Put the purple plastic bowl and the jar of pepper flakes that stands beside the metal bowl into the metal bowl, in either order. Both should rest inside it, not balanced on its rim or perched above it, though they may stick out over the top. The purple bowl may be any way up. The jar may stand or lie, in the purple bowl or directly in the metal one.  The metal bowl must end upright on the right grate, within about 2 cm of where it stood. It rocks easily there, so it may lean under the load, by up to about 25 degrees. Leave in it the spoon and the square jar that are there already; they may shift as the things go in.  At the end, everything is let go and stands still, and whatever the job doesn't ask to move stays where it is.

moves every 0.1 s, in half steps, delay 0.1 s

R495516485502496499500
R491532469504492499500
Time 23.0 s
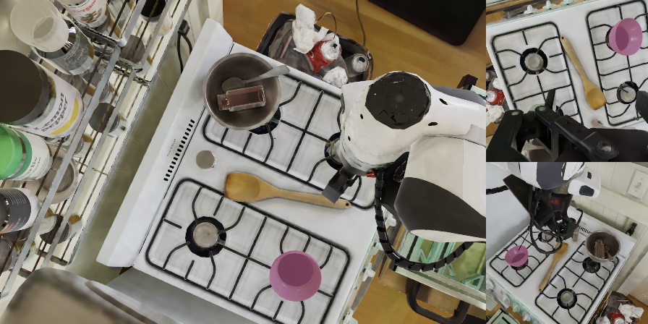C587 R551742260504598480436487424086e664678243

R484550450508488499490
R478564440511484500490
R480558445511486500492
R481562447510486498493
R481562447511488500492
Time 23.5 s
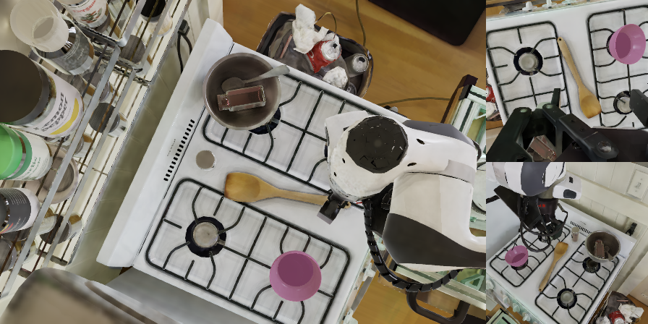C587 R548750252506599484442491419076e662677242

R478568446513488500493
R478572444513486500493
R478574444515486499492
R479574448515486499494
R478576451515486499493
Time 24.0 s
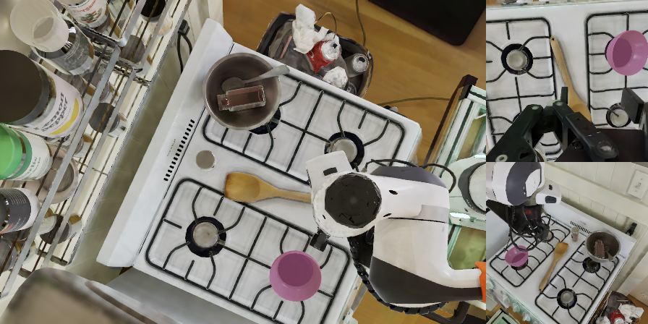C587 R545762241508599490451495413061e658676242

R478578451515484499493
R477578453515484499495
R477580453515484499492
R477582455515484499492
R477582455513484500495
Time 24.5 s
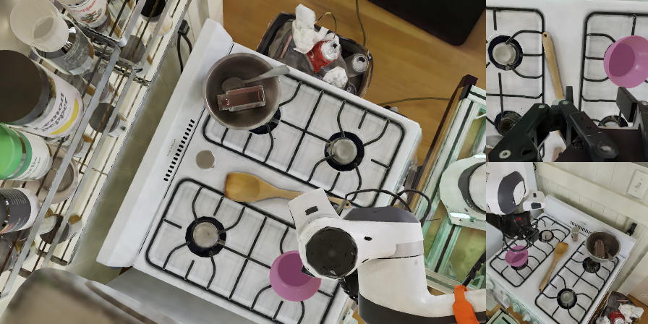C587 R542778229510600500462503408048e649675243

R478584457513486500496
R479586459513486500500
R479586461513486500500
R484562472508490499500
R486556478506492500500
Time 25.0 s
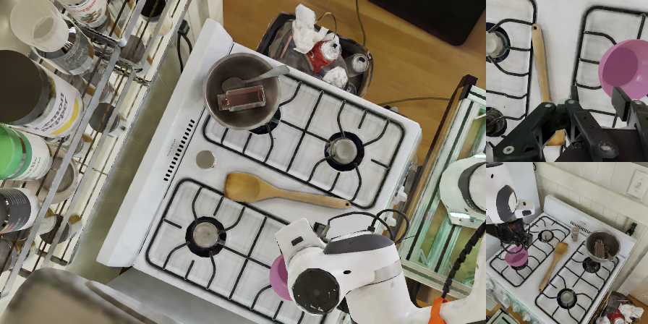C587 R539794221510599508472510405042e637675244

R485548482506494500500
R484544485507496502500
R486540484504496501500
R486532486
R487524488
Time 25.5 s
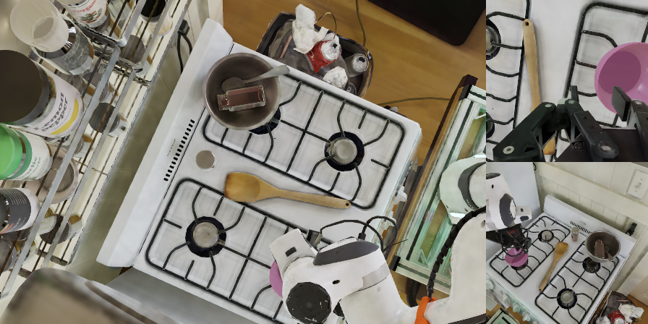C587 R539803218511599511477513404042e628676245

R486520490
R486516490
R486516490
R486516490
R488516490
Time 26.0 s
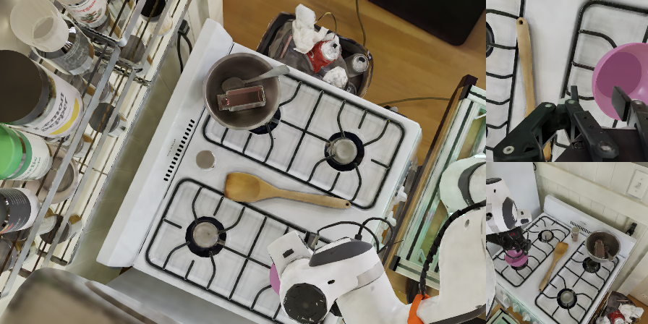C587 R538807218511599511477513404042e624676246

R488510491
R489504493
R488500496
R488496496
R490496495
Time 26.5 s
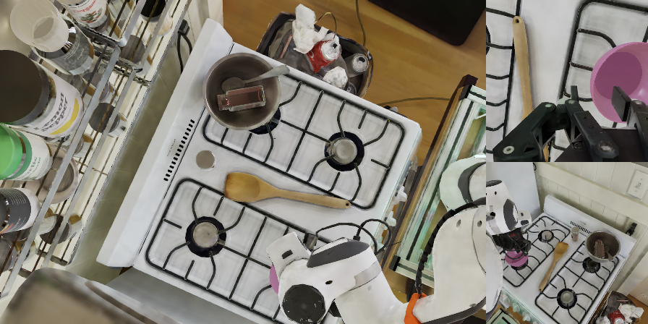C587 R538809217511599511477513404042e622677246

R494498496
hold
hold
hold
hold
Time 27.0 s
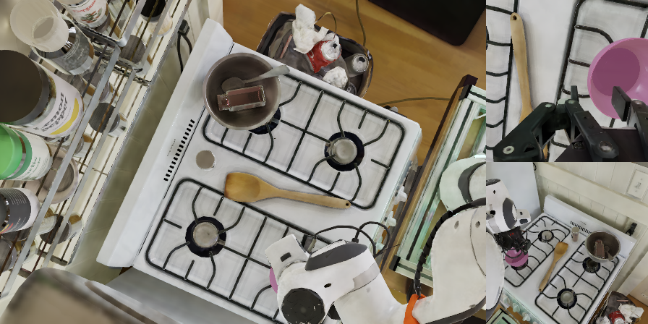C587 R536809216510599511476513404042e621677246

hold
R503522503503500501500
R505546507
R506562506501500504500
R511572507
R511562507
R510550509
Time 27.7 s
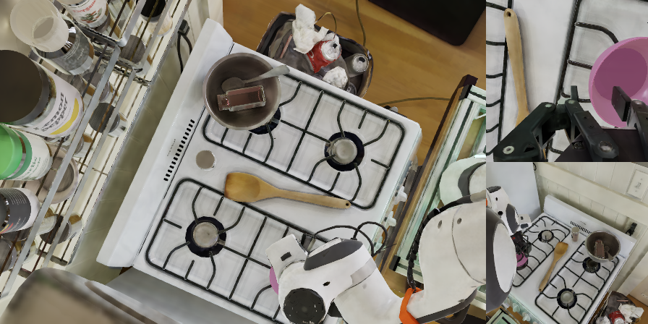C587 R537817216509599513477515404042e616678248

R507534508
R505524509
R505514509501500502460
R505508509501500502460
R507504508501500502461
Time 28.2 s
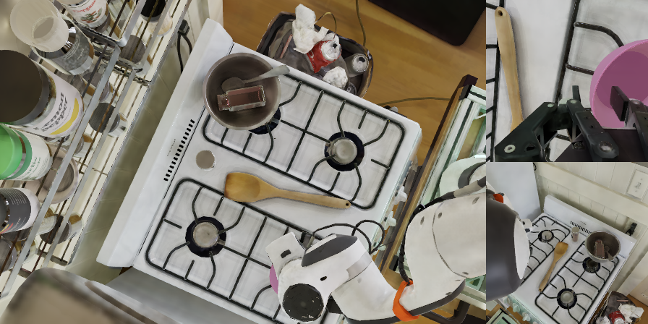C587 R537822217509599512477514404033e612680249

R507504508501500502471
R507504508501500502481
R506502506501500502492
R506502506
R505502507
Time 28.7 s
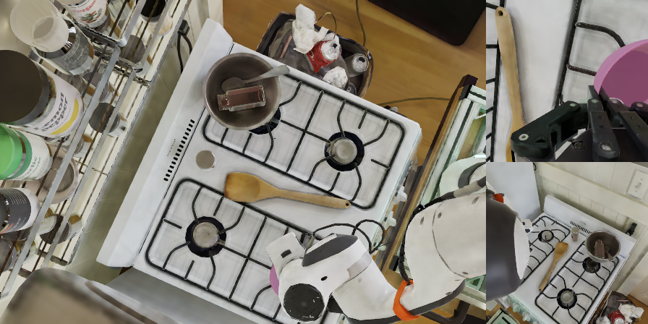C587 R537822217509599513477514404003e612680249

R505502507
R505502507
R504502505
R504502505
R504502505
R505494507
R505486507
R505470507
R503454509
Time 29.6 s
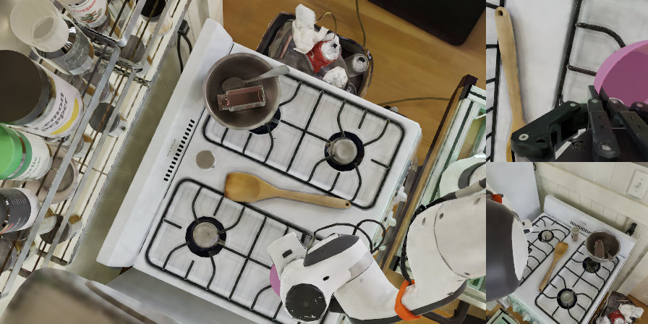C587 R537822217508599513477514404003e613680248

R505434509
R509418512
R512418510
R512422509
R512444504
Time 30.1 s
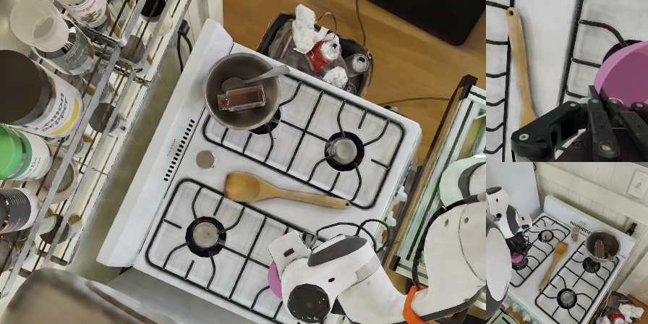C587 R536814218507599513475514404003e619677247

R513464500498496494497
R514478497498496494497
R515486495497496492497
R515488495497496492497
R513488495497496492497
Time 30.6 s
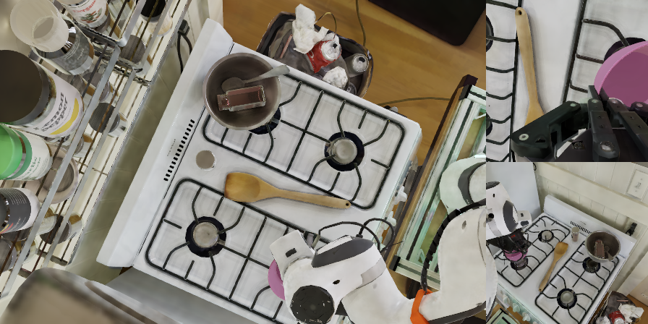C587 R536809219506599513475515404003e624676246

R509488497
R504488499
R500492500
R498496501
R496500501
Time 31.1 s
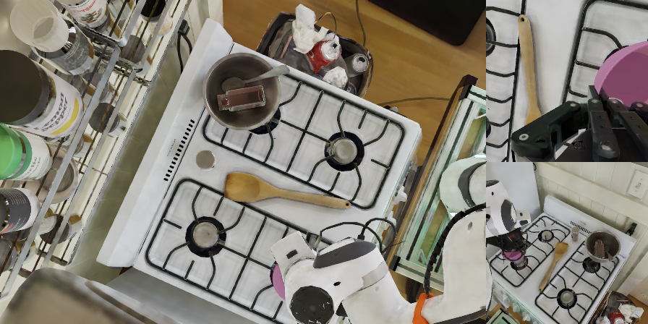C587 R538808218509599513477514404003e625676246

R496502501
hold
hold
hold
hold
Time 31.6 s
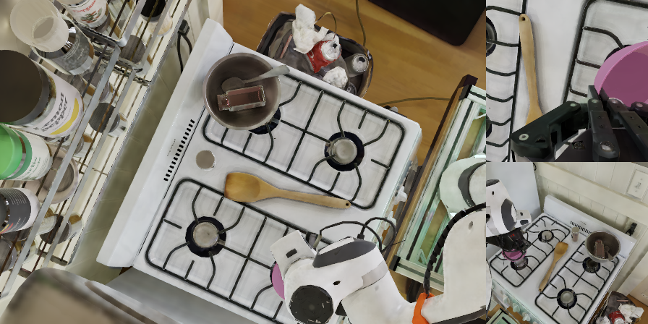C587 R538807219509599513477514404003e626676246

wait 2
R495490515498500501497
R490478531496500501497
R482462555493500505497
R478448576491500505497
R479444588492500507497
R480444592492500507497
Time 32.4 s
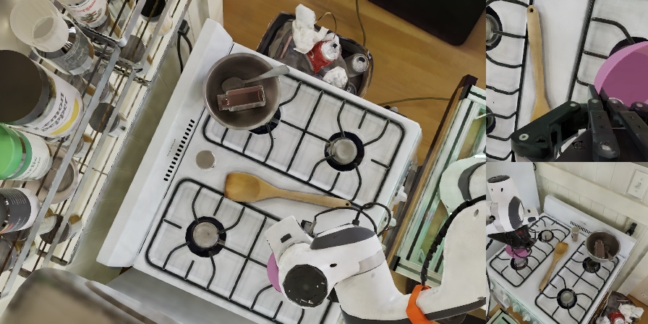C587 R535804226508599508477510403003e628676246

R484452585492500507497
R486462584492500507497
R484470586492500507497
R483474589492500507497
R490480565493500505497
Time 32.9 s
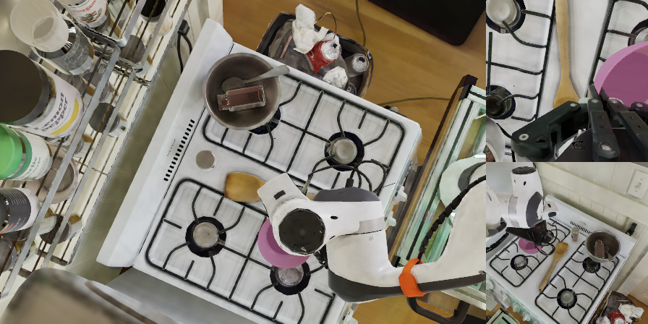C587 R530796242505600503476504403003e632675248

R485486565493500505497
R482488568492500507497
R476490581490500508497
R481494564492500507497
R476498568492500507497
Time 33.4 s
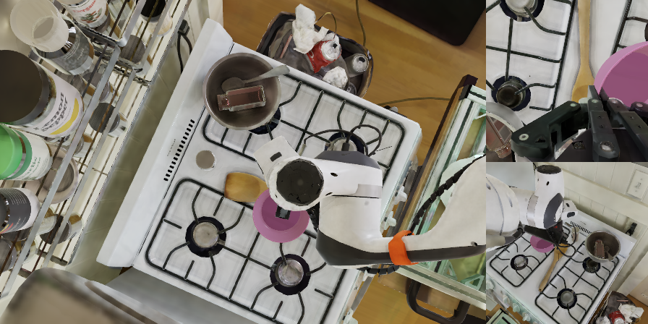C587 R527794254503600498476499403003e632675250

R470502570492500507497
R465504581490500508497
R470504564494502506497
R467506567492502507497
R464506570492500507497
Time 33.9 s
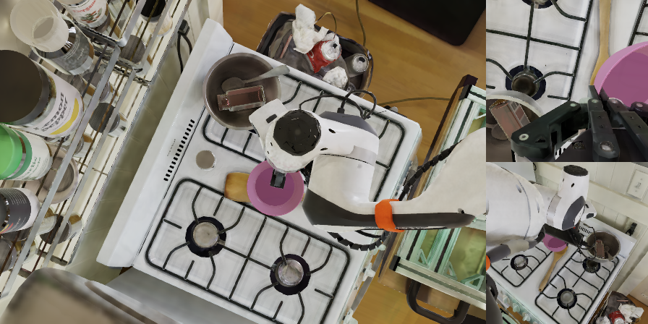C587 R524793269500600493476493403003e629675254

R461506582490500508497
R469506567494500506497
R468506571493500505497
R467506574491500505497
R464504583489500506497
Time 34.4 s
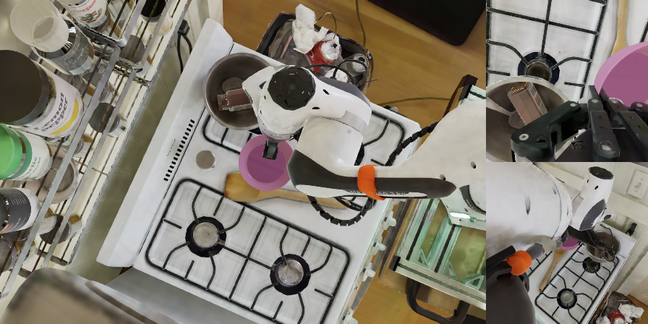C587 R519793282497599488477488404003e624676258

R472504565493500505497
R472506570494500502497
R471506572494500502497
R468504582494500502497
R474504564
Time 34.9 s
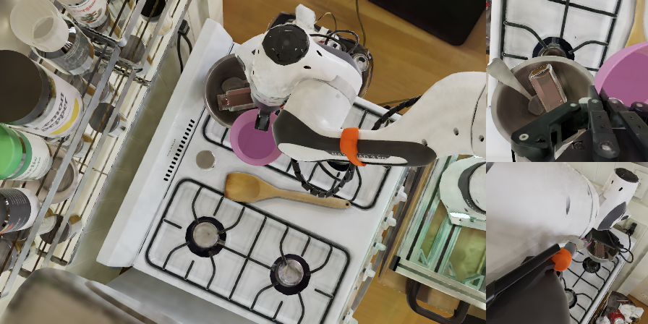C587 R515793295494599484477483404003e619678264

R474512569
R471518572
R467522584
R467540586
R470556581
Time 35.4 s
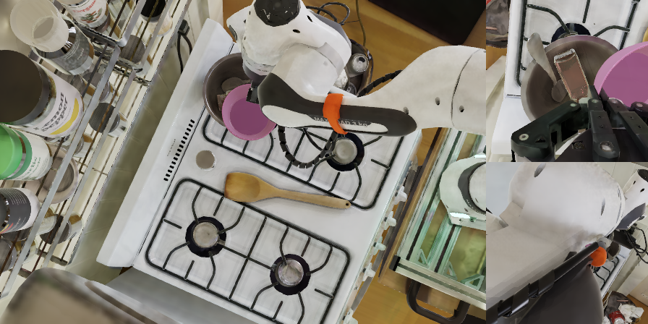C587 R511794307493598483477481404003e614681269

R476560564
R479562548
R482558534
R484550527
R485542523
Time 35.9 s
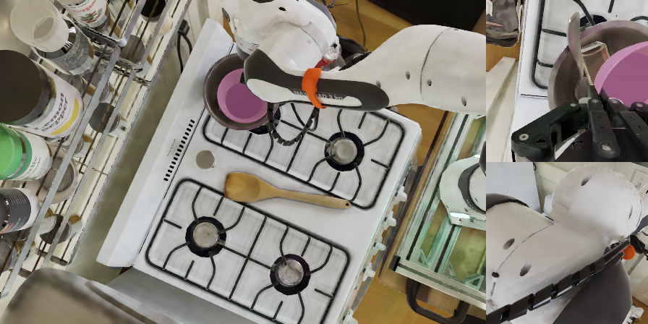C587 R508804318495598480477480405003e605687277

R488534519
R490530519
R491528516
R493526515
R493524515
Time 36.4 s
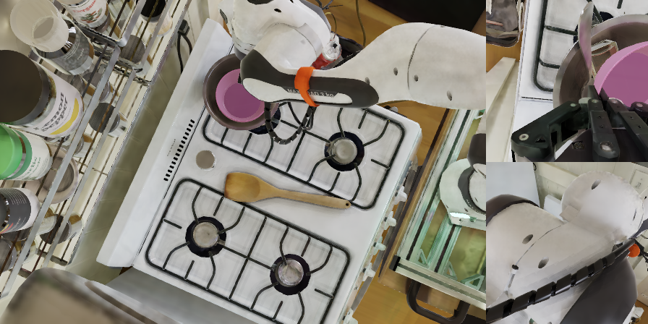C587 R507810319495598480477480405003e602689279

R495524515
R495524515
R494518513
R494514513
R494510513
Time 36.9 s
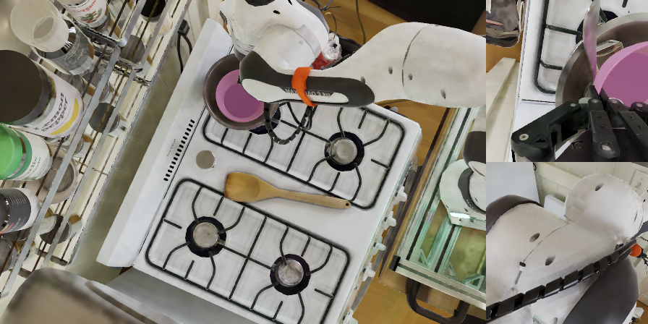C587 R507813319495598480477480405003e601690280

R494508513
R494508513
R497508510
R500506506
R501504502
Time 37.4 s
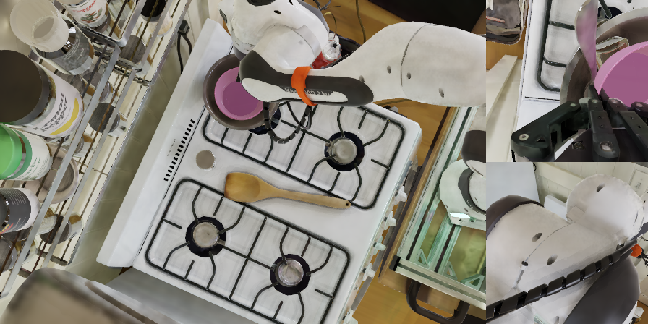C587 R506813320494598482477481405003e601690280

hold
hold
hold
hold
hold
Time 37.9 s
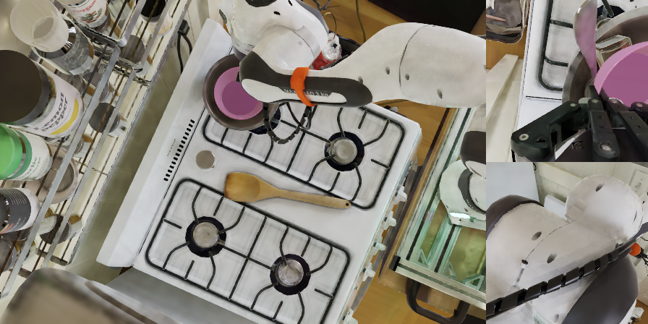C587 R506814321494598482477481404003e600690280

hold
R504500499500500500521
R504500499500500500521
R504500499500500500519
R502500499500500500509
hold
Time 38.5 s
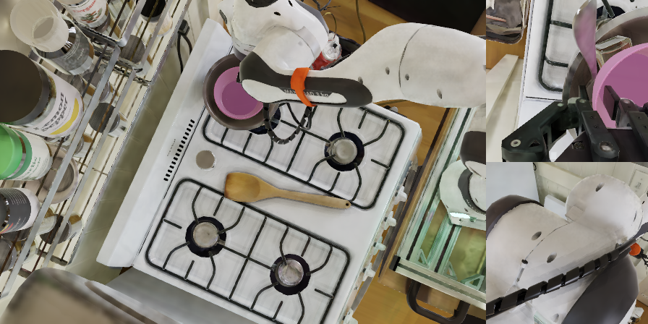C587 R506814321494598482477481404023e600690280

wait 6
R503480501
R504462505
R505432507
R506406506
R496412478502502499512
R484430450506502500512
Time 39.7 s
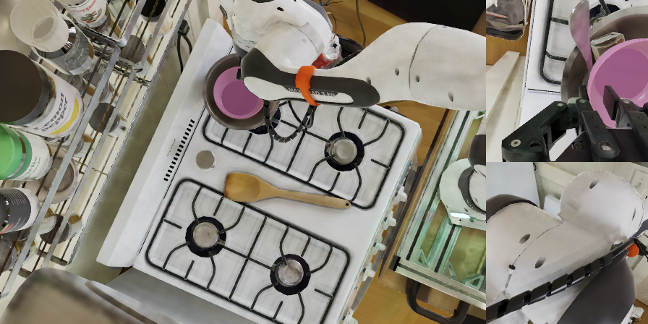C587 R506806321492598483478482404024e603688278

R475452426509502501509
R473478408511504500521
R472492404513504502520
R473502408513506502520
R483502434509506501513
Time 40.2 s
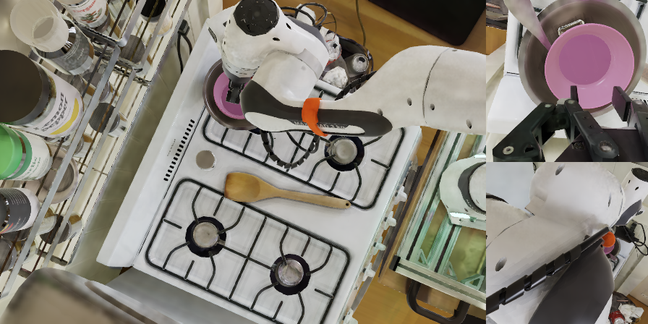C587 R499799308489599489479487403047e606684271

R483502436510506503524
R479500435511506502521
R475500424512506504518
R479500435510506503508
R478504433510506503510
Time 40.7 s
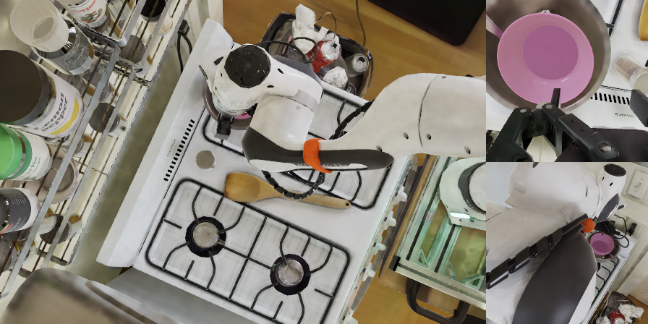C587 R494799294487599495479492403077e606684267

R476510434511506502510
R475514430512506504508
R478514440510506503500
R478518446507506502500
R479522459505506502500
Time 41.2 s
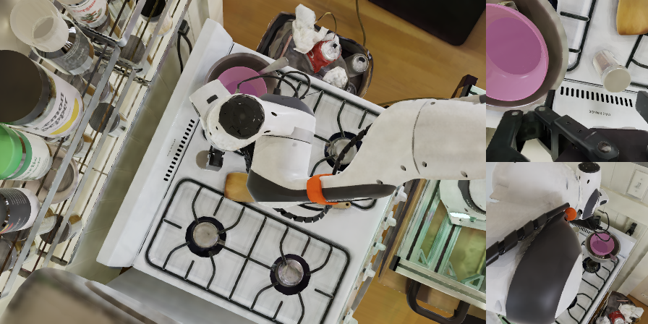C587 R489801281484599501478498402086e604684263

R479524465505506502500
R481524471503506501500
R482522474
R484520480
R483516483
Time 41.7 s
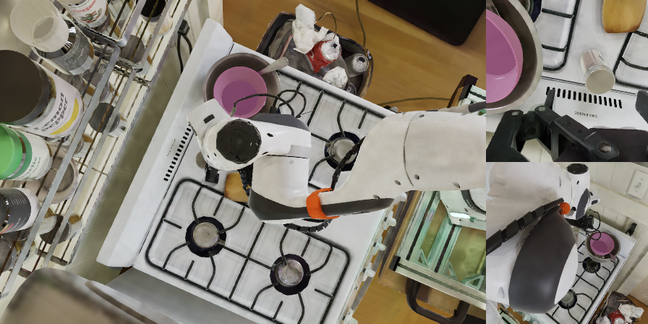C587 R487804274483599503478499403086e603685261

R484516485
R483516483
R481516483
R483514487
R483510493
